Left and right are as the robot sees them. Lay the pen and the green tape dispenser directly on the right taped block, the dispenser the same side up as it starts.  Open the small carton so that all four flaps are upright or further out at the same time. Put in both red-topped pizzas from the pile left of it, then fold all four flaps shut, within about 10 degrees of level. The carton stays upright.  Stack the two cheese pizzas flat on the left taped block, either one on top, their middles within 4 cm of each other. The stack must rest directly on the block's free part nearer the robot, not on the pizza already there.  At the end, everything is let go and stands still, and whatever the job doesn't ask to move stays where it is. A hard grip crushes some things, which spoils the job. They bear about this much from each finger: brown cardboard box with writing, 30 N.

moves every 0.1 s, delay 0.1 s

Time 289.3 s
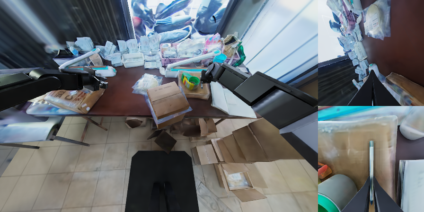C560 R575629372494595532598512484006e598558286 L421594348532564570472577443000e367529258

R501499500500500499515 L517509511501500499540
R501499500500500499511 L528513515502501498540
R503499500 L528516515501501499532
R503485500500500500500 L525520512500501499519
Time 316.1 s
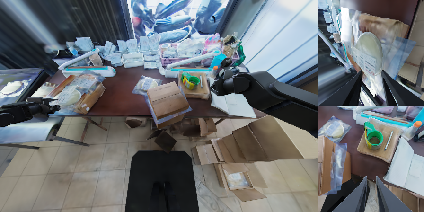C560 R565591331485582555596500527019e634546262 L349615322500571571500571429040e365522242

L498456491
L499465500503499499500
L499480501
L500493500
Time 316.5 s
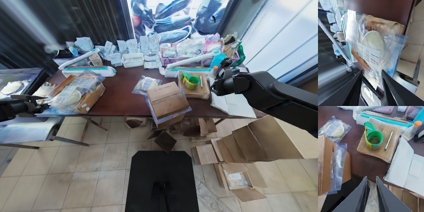C560 R565591331485582555596500527019e634546262 L348606320500570571500571430040e364515236

L500493500
L499493500
L498493499
L496494498
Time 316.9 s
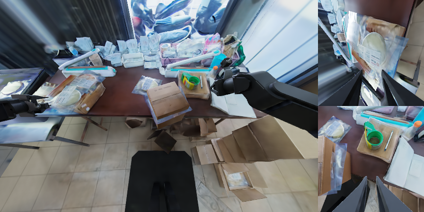C560 R565591331485582555596500527019e634546262 L349605321500570571501571430040e364514236

L497496498
hold
hold
hold
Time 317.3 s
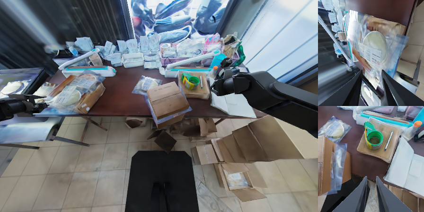C560 R565591331485582555596500527019e634546262 L348604320500570572501572430040e364514235

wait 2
L512502506501501500522
L525505512501503500522
L538508517501505499513
L542508520502506499500
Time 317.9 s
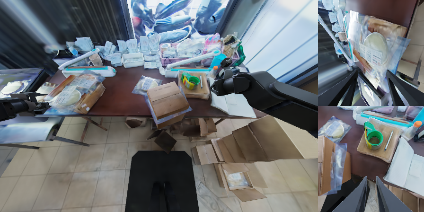C560 R565591331485582555596500527019e634546262 L351604321498569572500572431061e364514236

L548510524503507497500
L549510524503507497500
L546508523502506498500
L545507523502506498500
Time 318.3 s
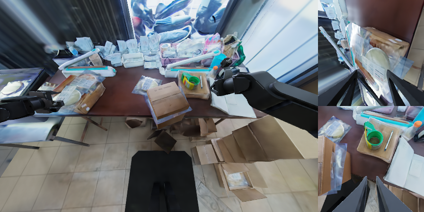C560 R565591331485582555596500527019e634546262 L364607327502568573498573432062e365518239

L545506523503507498500
L545508522503506498500
L545508522503506499500
L546506523503507499500
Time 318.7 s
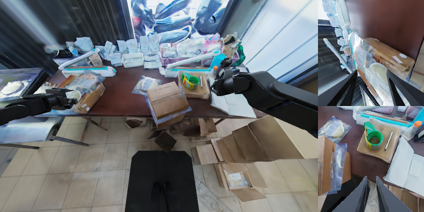C560 R565591331485582555596500527019e634546262 L378610334506566575494575434062e366524244

L546505523503506498500
L545505522503506498500
L545506521502506498500
L545506522502506498500
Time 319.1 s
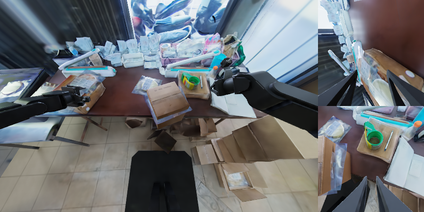C560 R565591331485582555596500527019e634546262 L391613341510564576492577436062e368529250

L545505523503506499500
L545505522503506499500
L544505521503506499500
L543505521503505499500
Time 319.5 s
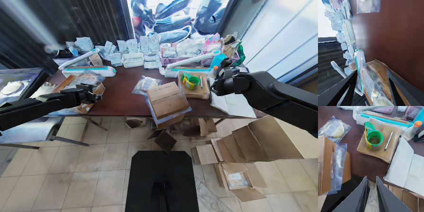C560 R565591331485582555596500527019e634546262 L405615347515562577489579439062e371536257

L543506520502505499500
L542507520502506499500
L540507521503505499500
L538507521503504500500
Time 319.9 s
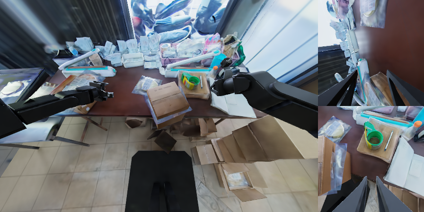C560 R565591331485582555596500527019e634546262 L419617354520559578488580442062e376542264

L539507520502505500500
L540507520502505500500
L539508520502504500500
L539510518502505500500
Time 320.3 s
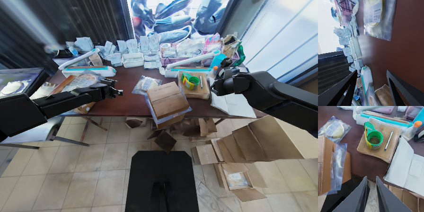C560 R565591331485582555596500527019e634546262 L432619360524557579486582445062e382547271

L539509519502505501500
L538508519502504501500
L540507520502505500500
L541508518502505500500
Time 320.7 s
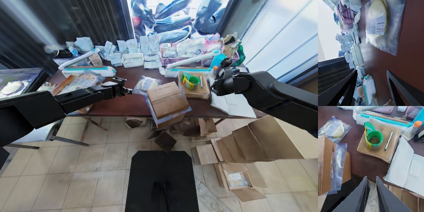C560 R565591331485582555596500527019e633546262 L445621367528555578484583447062e389553279

L539508519502504501500
L539508518502504501500
L539507519503505501500
L540507519503505500500
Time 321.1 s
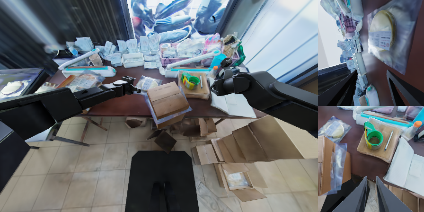C560 R565591331485582555596500527019e633546262 L456624372531553578482584450062e397557285

L536507517502504501500
L532506515502504501500
L527504513502503501500
L517503509
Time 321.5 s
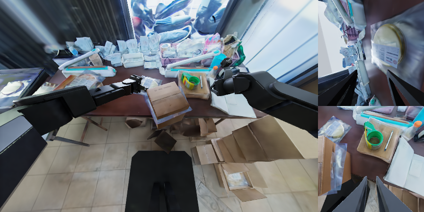C560 R565591331485582555596500527019e633546262 L468626378535551578481586452062e407560291

L517502507501502502500
L517501507501503502500
L520500508501503501500
L520500507502503501500
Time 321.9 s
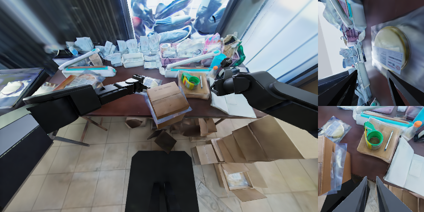C560 R565591331485582555596500527019e633546262 L470627380535551578480586452062e410561293

L517501506502503501500
L516502505
L515501505
L517500505501503501500
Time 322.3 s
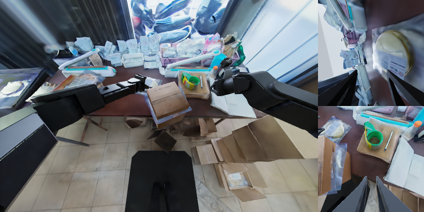C560 R565591331485582555596500527019e633546262 L473628381536551578480586453062e413561294

L515499504501503501500
L512498503
L510498502
L510498502
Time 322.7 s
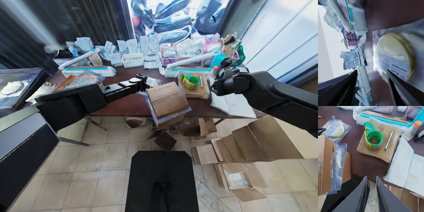C560 R565591331485582555596500527019e633546262 L475628382537551578480586453062e415562295

L510498502
L510498502
L509499501
L505500500
hold
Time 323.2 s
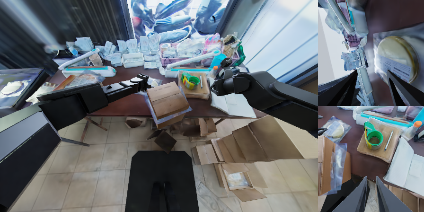C560 R565591331485582555596500527019e633546262 L477628382538550578479586454062e416562296

hold
hold
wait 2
L504510503
L507522506
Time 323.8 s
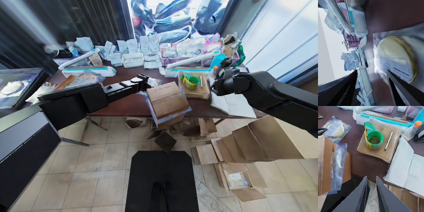C560 R565591331485582555596500527019e633546262 L477628383538550578478587455062e418562296

L507529504
L503531500
L496529495498498501500
L493529491497498501500
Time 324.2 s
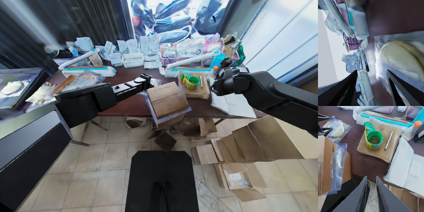C560 R565591331485582555596500527019e633546262 L481633388538548579479588457062e425564298

L496522489497499501500
L499515491
L489511484
L476511477
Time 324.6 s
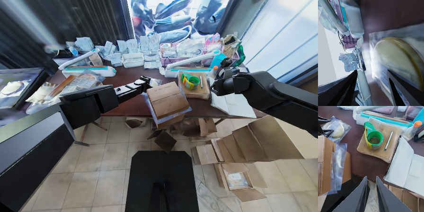C560 R565591331485582555596500527019e633546262 L480636387537548579478587457062e424566297

L466511470
L454513469
L457511469
L466510468
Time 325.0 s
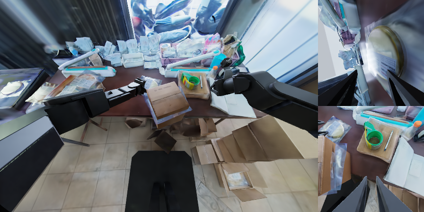C560 R565591331485582555596500527019e633546262 L467637380537548579478587457062e414565292

L468510467497500500500
L466510466496499501500
L464509466494498501500
L465508465493497502500
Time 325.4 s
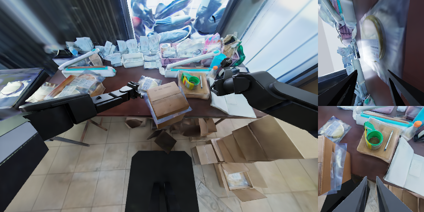C560 R565591331485582555596500527019e633546262 L456637371536551578477586455062e403563286

L467508464493497502500
L470508462492497501500
L469509461492496501500
L470508461492497501500
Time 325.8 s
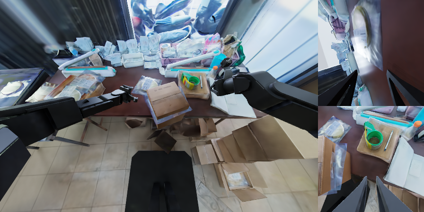C560 R565591331485582555596500527019e633546262 L445637362531557576477582448062e394559279

L471508460492496501500
L471507460492496501500
L473507458492497501500e478485480
L474507461492497502500
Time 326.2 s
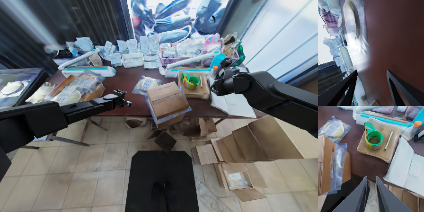C560 R565591331485582555596500527019e633546262 L436639350526563573478577441062e386555273

L482505470494498501500
L486501477496497500500
L487504474495497500500
L485506473495498500500
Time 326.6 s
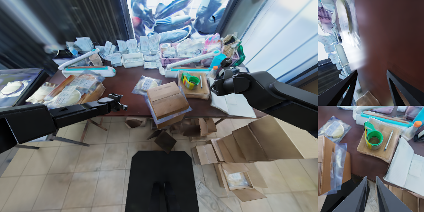C560 R565591331485582555596500527019e634546262 L431638344523566571478575437062e382552270

L486507477495498500500
L488506480496498500500
L491505480496498500500
L489506479495498500500
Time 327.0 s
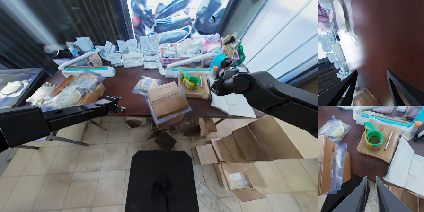C560 R565591331485582555596500527019e634546262 L429639341522568570478573436062e381551268

L488506479496498500500
L488506480496498501500
L489507479495498501500
L490505482496498500500
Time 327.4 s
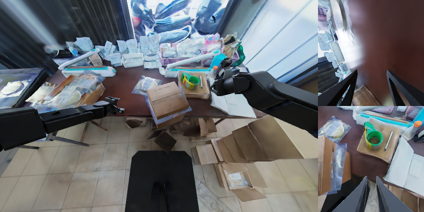C560 R565591331485582555596500527019e634546262 L427639338521570569478572434062e380550266

L491505484497499499500
L492505485497499500500
L492506487497498500500
L493505487497498500500
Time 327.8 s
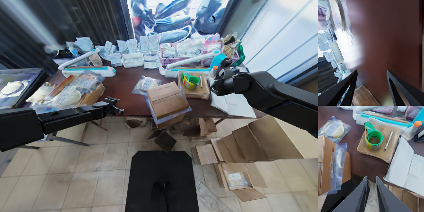C560 R565591331485582555596500527019e634546262 L427639337521570568478571434062e379550266

L493505487497499500500
L493504487
L494503491
L497501495
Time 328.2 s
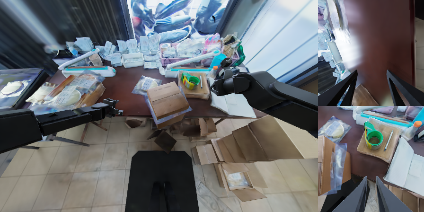C560 R565591331485582555596500527019e634546262 L425640335520571567479570432062e378549265

L500500498
hold
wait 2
L505490508
L510480516
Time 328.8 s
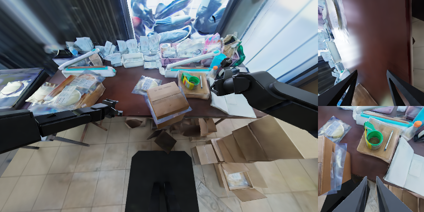C560 R565591331485582555596500527019e634546262 L425641333520573565479568430062e378549265

L519472528503500499500
L523466539506501498500
L530474540507502498500
L539483538507503497500
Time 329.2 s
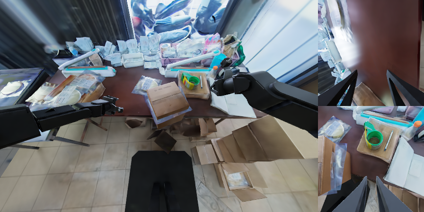C560 R565591331485582555596500527019e634546262 L427636338518573565478568430062e379548267

L542490536506504496500
L534490538507503497500
L529489539508502499500
L531489539508503499500
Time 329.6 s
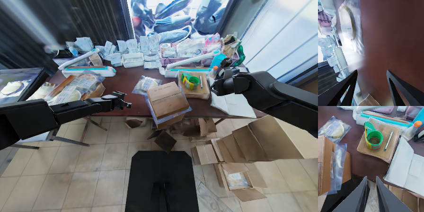C560 R565591331485582555596500527019e633546262 L441635348524569568478572434062e386552274

L534488539508503498500
L533488539508503498500
L532488539508503498500
L531488539507502499500
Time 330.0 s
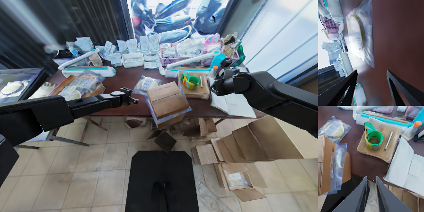C560 R565591331485582555596500527019e633546262 L450636356528565571478576439062e392556280

L532488539507502499500
L533486539508503498500
L532487538508502498500
L531488537507502499500
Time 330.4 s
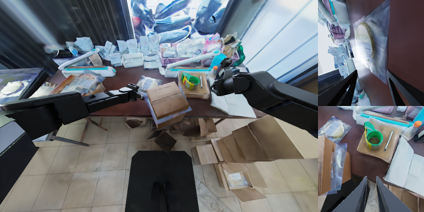C560 R565591331485582555596500527019e633546262 L461636365532560573478580444062e401560287

L530487536507502499500
L527485533507501499500
L522486528506501500500
L515487521505501500500
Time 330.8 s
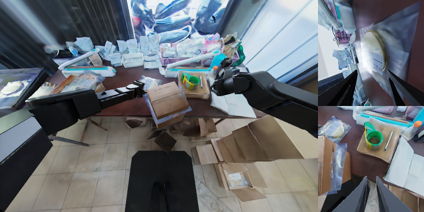C560 R565591331485582555596500527019e633546262 L470636374535556575478583449062e411563292

L514486521504501500500
L514486521504501500500
L517484521505501499500
L518485519505502499500
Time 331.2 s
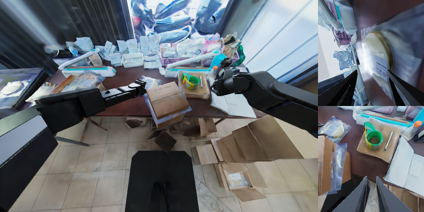C560 R565591331485582555596500527019e633546262 L473636377535554576478584450062e414563294

L515486517504502500500
L514485518504501500500
L515484518505501499500
L516485517505501499500
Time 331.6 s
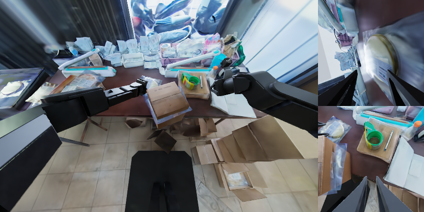C560 R565591331485582555596500527019e633546262 L474636379536553576478585451062e417564295

L513486514503501500500
L511486513503501500500
L509484513503501500500
L509484512503501500500
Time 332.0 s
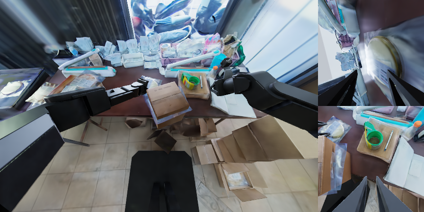C560 R565591331485582555596500527019e633546262 L475637380537553577478585452062e419564296

L511483512504501500500
L511484512504501500500
L509488509
L505493505
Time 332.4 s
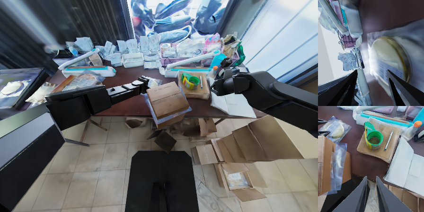C560 R565591331485582555596500527019e633546262 L477634382537551578478586454062e419563297

L499498502
hold
hold
hold
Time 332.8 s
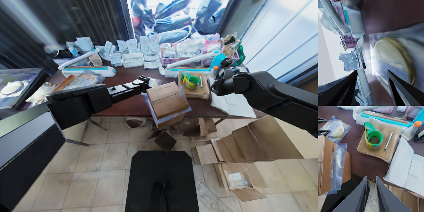C560 R565591331485582555596500527019e633546262 L478633383537551578478586455062e421563297

hold
L502505502
L504510503
L505514502
L504515499
L500516496
